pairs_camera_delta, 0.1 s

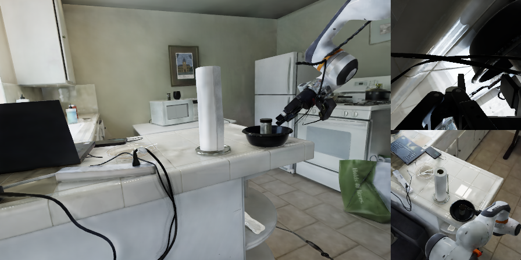R 342 -37 861, -78 63 5, -33 -34 -88, 46. Camera 539, -7 -98 -19

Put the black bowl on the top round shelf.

position x=-9 y=-1 z=+6 rotation rx=+0.8 ry=-0.6 rz=+1.0 grip=+1
